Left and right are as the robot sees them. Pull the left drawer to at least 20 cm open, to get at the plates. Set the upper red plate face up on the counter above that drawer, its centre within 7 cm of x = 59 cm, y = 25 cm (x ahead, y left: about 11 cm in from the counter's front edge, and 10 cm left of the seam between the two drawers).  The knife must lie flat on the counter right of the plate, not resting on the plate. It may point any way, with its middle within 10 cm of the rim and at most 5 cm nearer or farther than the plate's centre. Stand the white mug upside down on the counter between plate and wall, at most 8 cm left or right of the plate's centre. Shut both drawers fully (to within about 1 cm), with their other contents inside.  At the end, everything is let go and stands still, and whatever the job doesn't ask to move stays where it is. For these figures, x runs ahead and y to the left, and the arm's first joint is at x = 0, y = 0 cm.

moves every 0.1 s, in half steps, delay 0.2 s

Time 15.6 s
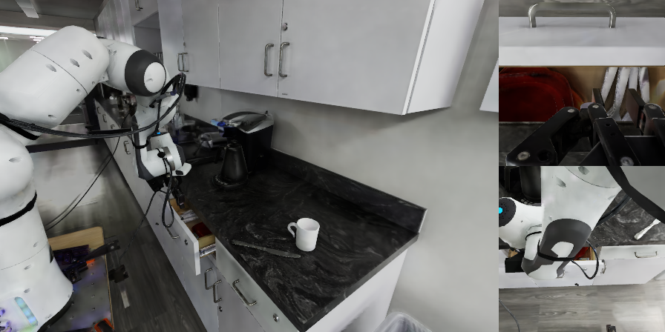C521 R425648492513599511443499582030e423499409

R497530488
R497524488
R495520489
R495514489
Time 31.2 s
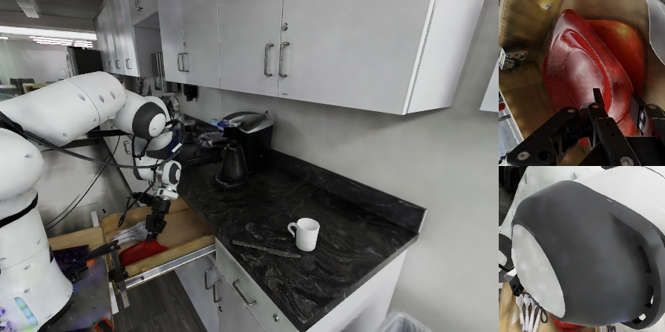C521 R402666452486570430514571569030e416528420

R492486464503498501500
R493484466500498500500
R494484468496498502500
R495486469495498502500
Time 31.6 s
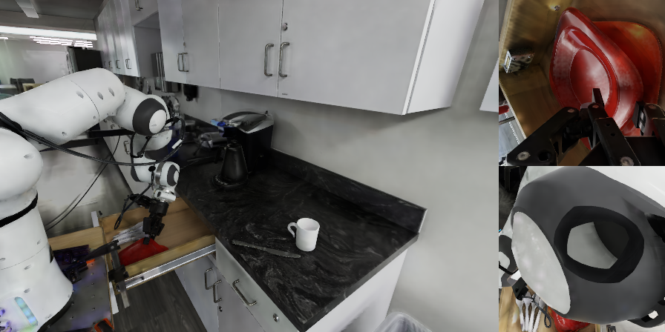C521 R401666447486570430514572568030e417525420

R497484473495498502500
R498482470492500501500
R497482469490500502500
R494484468488500503500
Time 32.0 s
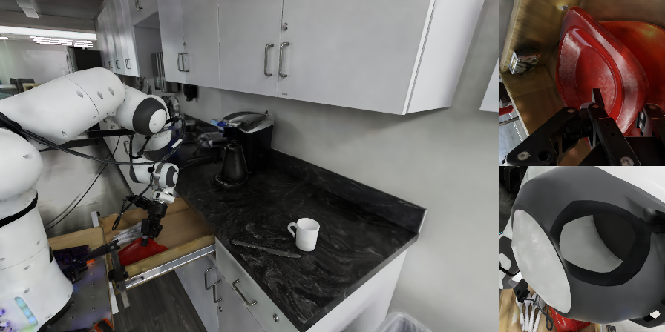C521 R400666444486568428513573567030e417525420

R495486474491500504500
R495490480495500502500
R496492486
R495492489
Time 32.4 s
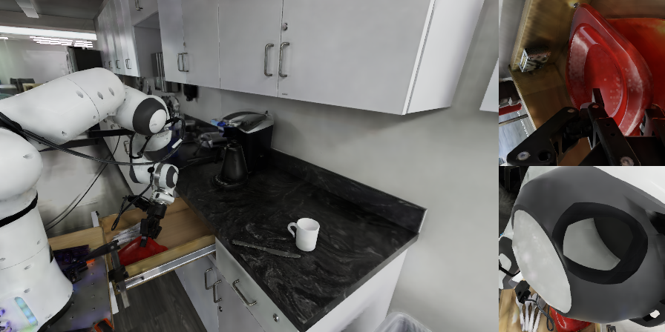C521 R400665442486565425513576564030e417525420

R495492489
R495492489
R496492491
R497492493
R498494495
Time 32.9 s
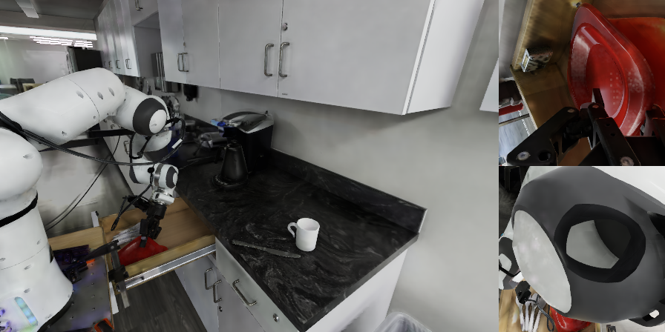C521 R400664441486565425513576563030e417525420

R499494498
R500494500
R501494502
R503496501
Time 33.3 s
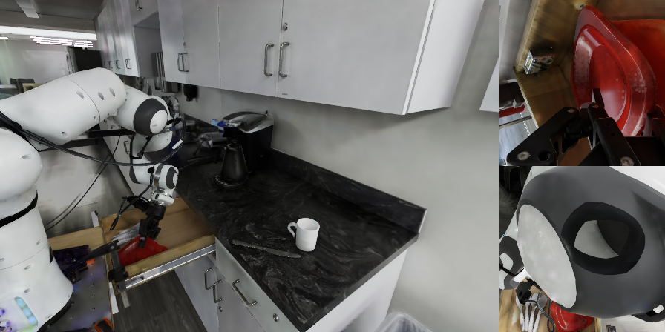C521 R399664440485564425512577563030e418525419

R503496501
hold
hold
hold
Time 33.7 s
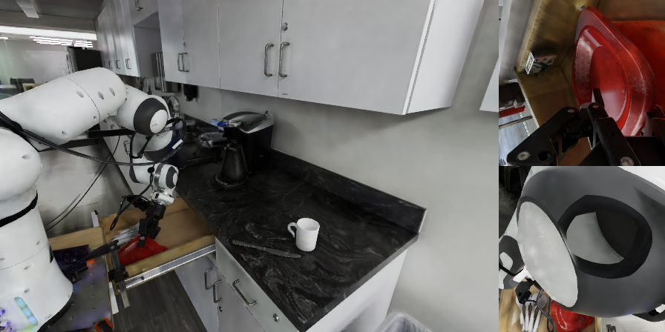C521 R399664440485564425512577563030e418524419

hold
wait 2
R502502499500500500470
R502502499500500500470
R502502499500500500473
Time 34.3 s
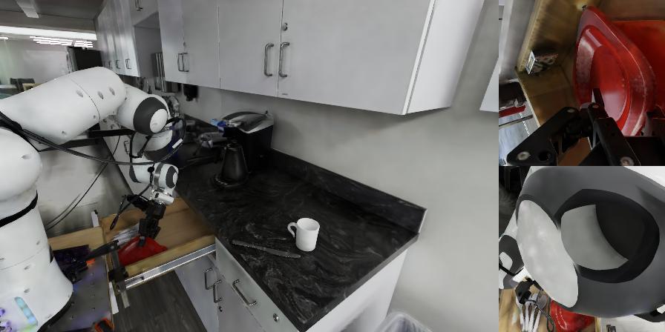C521 R399663440485564425512577563029e418524419

R502502499500500500482
R502502499500500500491
R502502499500500500491
R502502499500500500491
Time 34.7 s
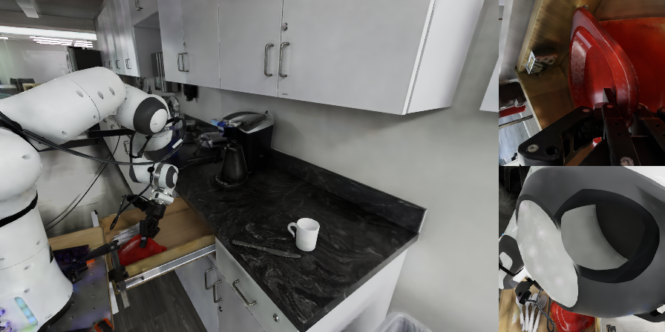C521 R399663440485564425512577563008e418524419

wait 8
R502492504502502499491
R501482506505504498491
R502460510512508497491
R502438514515514495491
R504416518522518495491
R503402521526522495491
R510396522531524495491
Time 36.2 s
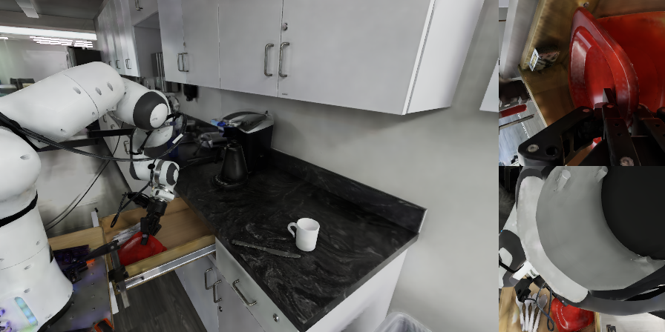C521 R401659442485567427516574565008e419519418

R516392521530524493491
R532386527535524491491
R546378534539522489491
R562374540539514489492e479364415
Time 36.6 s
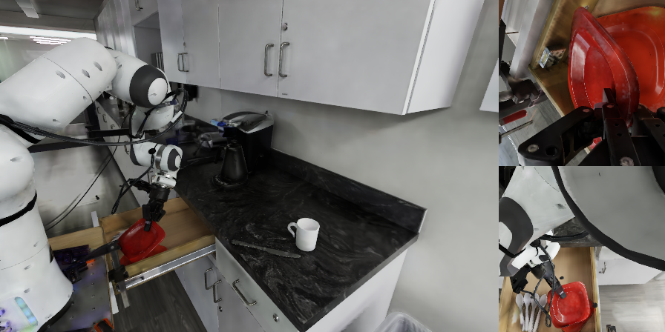C521 R405646446481576438525565572008e422503411

R574370541537506490491e473376416
R583376543532490494491
R593382546530476499492
R602392546525464502492
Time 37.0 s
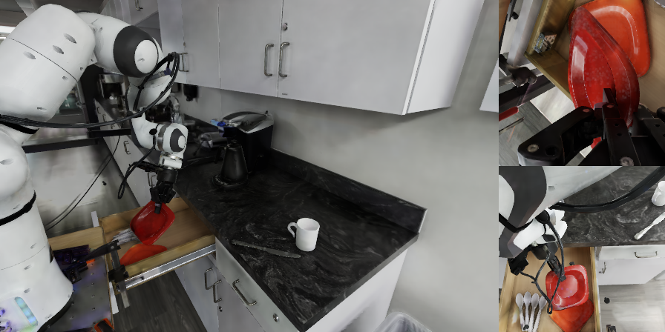C521 R416629453483587453533550580008e422486400

R608398545520454504491
R614402543514448502492
R617404546510444502492
R610412544506442499492
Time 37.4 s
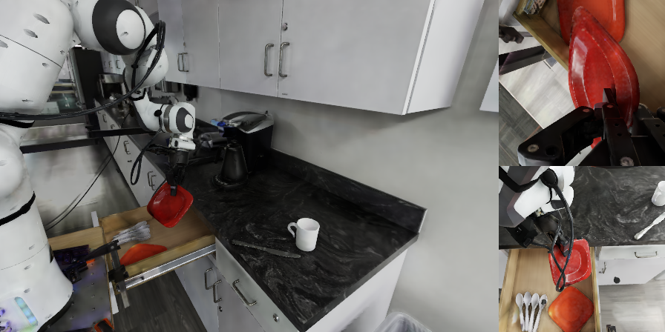C521 R431613459491592462520539590008e420477392

R604418545506442499492
R591432540504442498492
R580442536503442497492
R569456530501442493492
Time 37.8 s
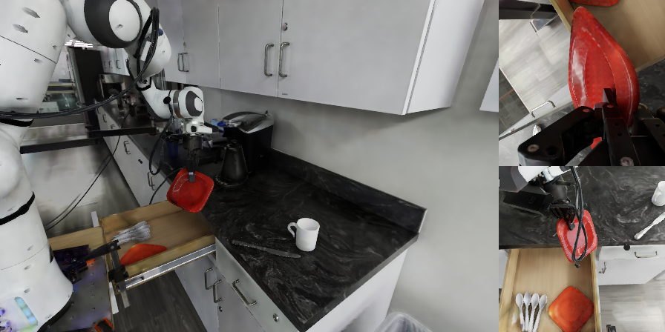C521 R447602464500594465499535594008e420475389

R558466526499442492492
R545480521498442490492
R538490520500442489492
R526504519501442488492
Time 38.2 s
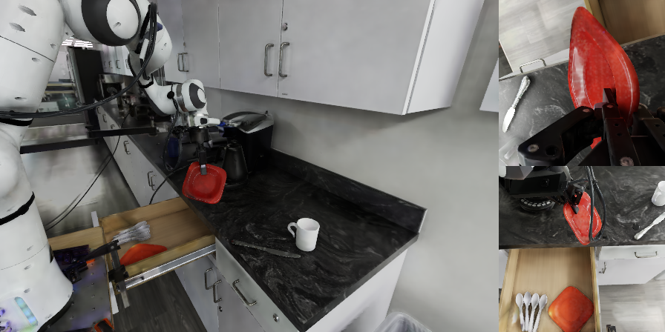C521 R459595467515593467473536589008e420474388

R515516513500442487492
R505522506498442486492
R499526503497442484492
R496526502494442483492
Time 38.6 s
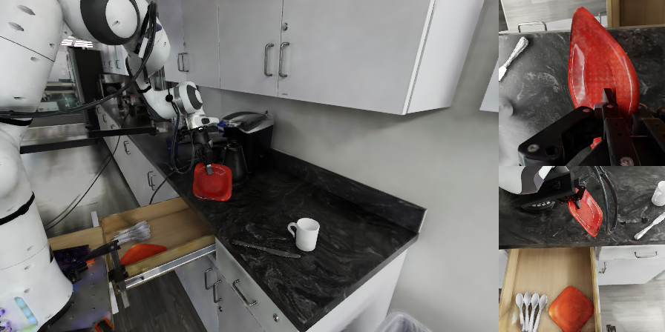C521 R464596469529591471454540579008e419473388

R496526502494442481492
R498526501491442480492
R499526503490442478492
R499524503488444479492
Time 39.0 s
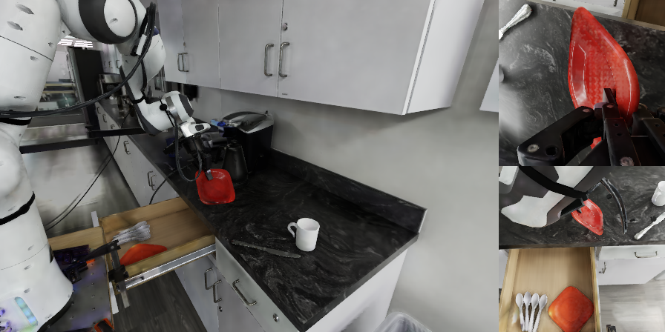C521 R464601468542587476441547566008e418473388

R497526503486446480492
R496528506486448478492e476504520
R497530508486450478492e478508523
R493532510484452479492
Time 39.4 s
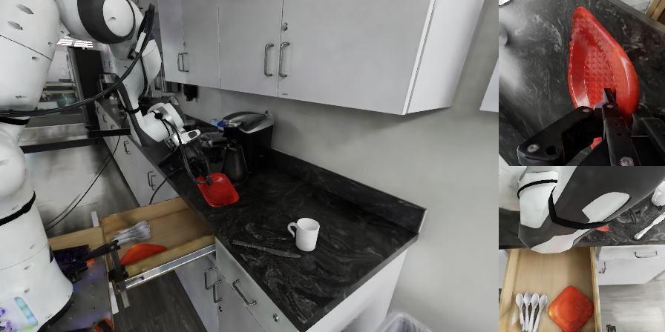C521 R464606466559579484432560542008e416473390

R492534510485458481492
R492530512488466483492
R497528512491472484492
R499524512491476484492
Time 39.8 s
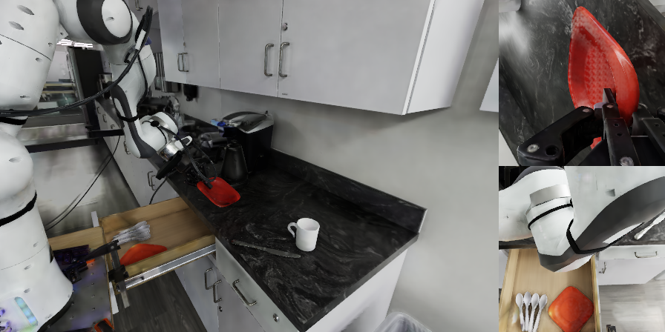C521 R464609465570571491432570522008e413474392

R500520511491480484492
R498518510491480484492
R498518510490480483492
R498514510492486488492
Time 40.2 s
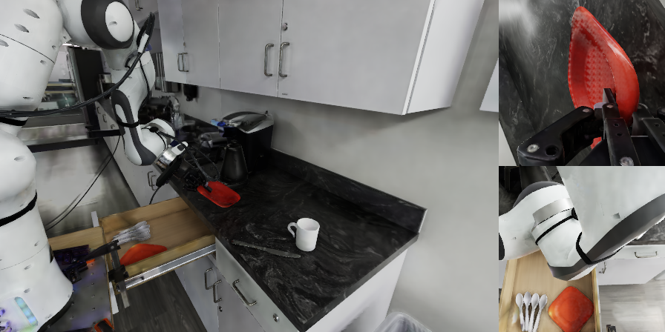C521 R464613465576565497435576507008e412476395

R497510512497492493492
R498506514500496496492
R500502513
R500502513
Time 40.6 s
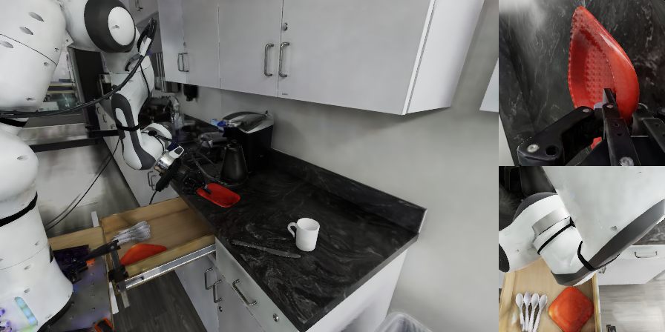C521 R464615465579562499438579501008e412477397

R500502513
R500502513
R499504512
R501504508
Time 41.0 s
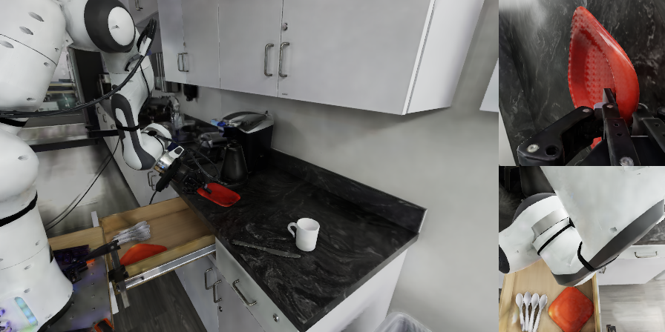C521 R464615465579561500439579500008e412477397

R502502505
R503502503
hold
hold
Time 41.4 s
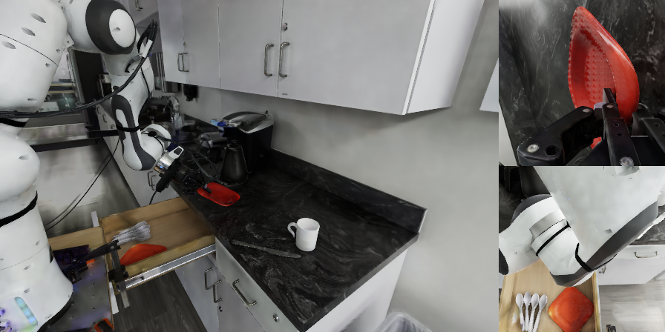C521 R464615466580560500440580500008e412478398

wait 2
R507508506
R514518511502498499492
R524532520503496501492
R530542524
R529546526503498503492
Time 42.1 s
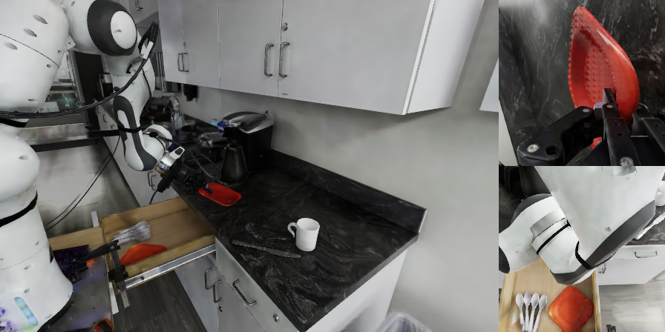C521 R465616467580560500440580500008e412479399

R521540521504498505492
R515536519505498506492
R512532517505498506492
R509530516503498507492
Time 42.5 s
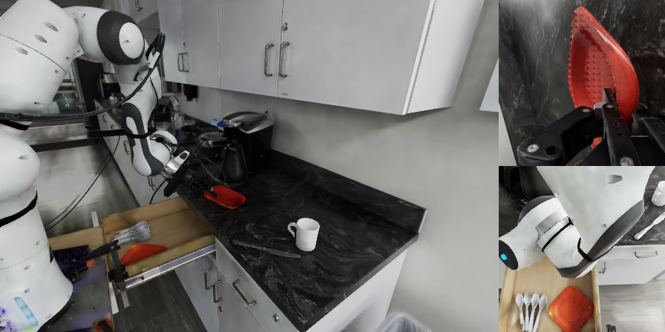C521 R469621470581558502442581500008e414484402

R508530514503498507492
R505524511503498507492
R503524507501498508492
R502524505501498508492
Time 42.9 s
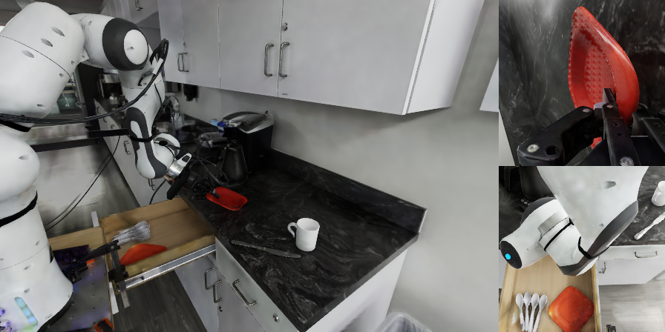C521 R471623472582558503442582501008e416486404

R502526505502498510492
R502524504502498510492
R500520504501500508492
R499516503501500508492
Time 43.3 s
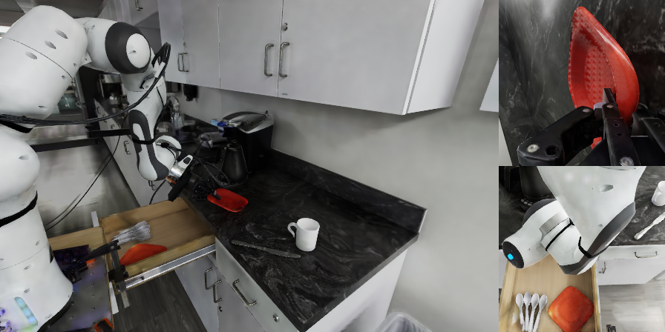C521 R472626472581558503442582501008e416488405

R497512503503500507492
R496510502503500507492
R496508502501498508492
R498508501501498506492
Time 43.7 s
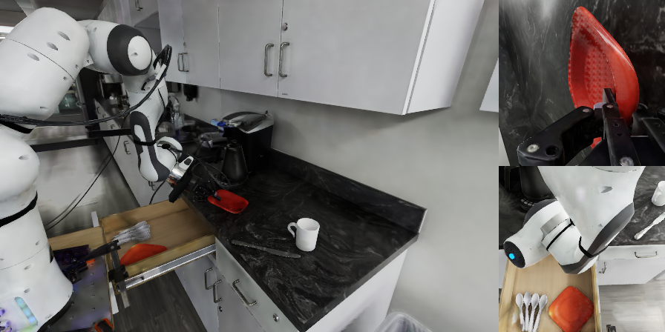C521 R472627472581558503442581501008e417489405

R500504500
hold
hold
hold
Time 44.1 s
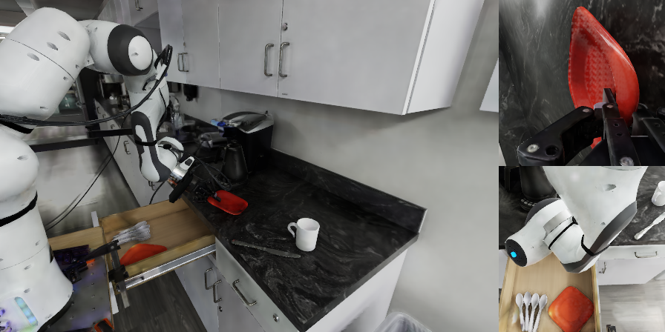C521 R472628472580560504439580502008e418489405

hold
hold
R498498501500500500520
R498498501500500500520
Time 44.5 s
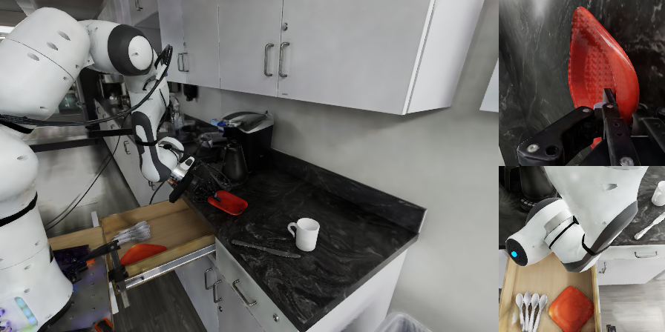C521 R472628472579561504439579502008e418489405

R498498501500500500519
R500498500500500500511
hold
hold
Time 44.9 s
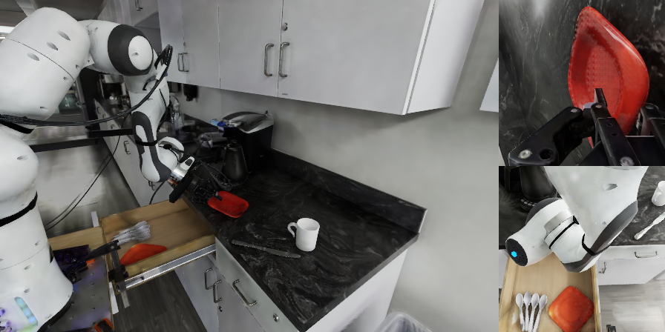C521 R472628472579561504439579502025e418489405

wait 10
R488500499
R477502497
R463504497
R456504491
